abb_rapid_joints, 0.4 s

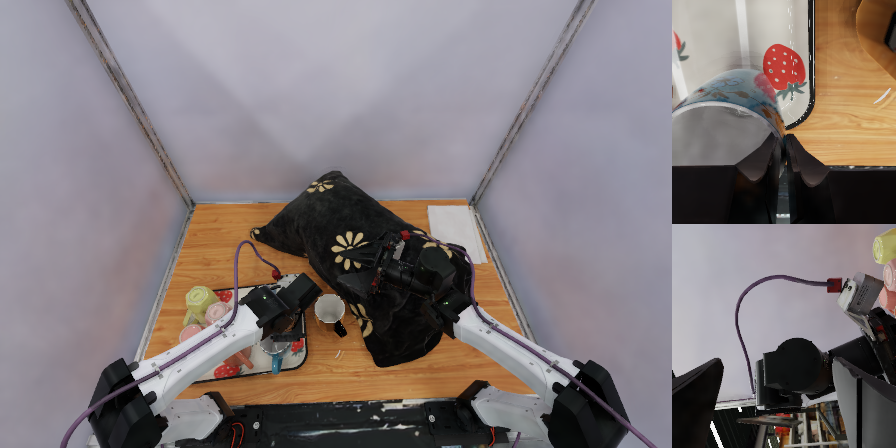R joints 32 71 45 25 -31 99, 267 -4 315, 46 89 -2, -18 7 -98, 80. L joints -47 78 61 -59 -13 -45, 183 133 116, 31 0 -95, 1 -100 1, 6. Camera -66 33 891, 62 -3 -79, -4 -100 1
T_ROB_R: MoveAbsJ [31.9,71.4,45.4,24.7,-30.6,99.4], vmax, fine, tool0;
T_ROB_R: g_MoveTo 79.7;
T_ROB_L: MoveAbsJ [-46.6,78.0,60.7,-59.0,-13.4,-45.4], vmax, fine, tool0;
T_ROB_L: g_MoveTo 5.7;

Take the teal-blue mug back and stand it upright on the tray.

T_ROB_R: g_MoveTo 80.3;
T_ROB_L: MoveAbsJ [-46.8,78.2,60.8,-59.8,-13.8,-45.6], vmax, fine, tool0;
T_ROB_L: g_MoveTo 0.0;
